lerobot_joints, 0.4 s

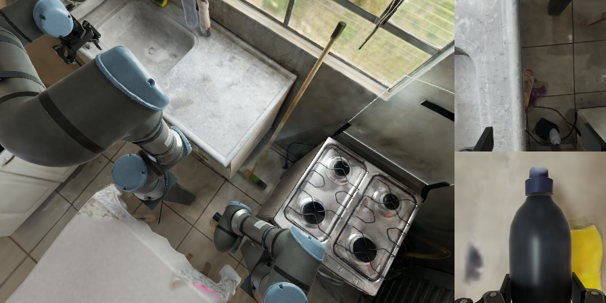R joints 9 -239 -43 10 104 188, 29 -66 70, -24 -7 -97, -97 1 24, 59. L joints -11 -84 -110 -74 90 -190, 220 705 1143, 1 2 -100, -100 3 -1, 88. Camera 91 -25 1821, 22 17 -96, 61 -79 0
{"right_j1.pos": 8.7, "right_j2.pos": -239.1, "right_j3.pos": -42.9, "right_j4.pos": 10.3, "right_j5.pos": 104.1, "right_j6.pos": 188.1, "right_grip.pos": 67, "left_j1.pos": -11.3, "left_j2.pos": -84.1, "left_j3.pos": -110.1, "left_j4.pos": -74.4, "left_j5.pos": 89.8, "left_j6.pos": -190.4, "left_grip.pos": 100}

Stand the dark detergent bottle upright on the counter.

{"right_j1.pos": 8.6, "right_j2.pos": -238.3, "right_j3.pos": -44.3, "right_j4.pos": 11.0, "right_j5.pos": 104.2, "right_j6.pos": 187.9, "right_grip.pos": 22, "left_j1.pos": -11.3, "left_j2.pos": -84.1, "left_j3.pos": -110.1, "left_j4.pos": -74.4, "left_j5.pos": 89.8, "left_j6.pos": -190.4, "left_grip.pos": 100}
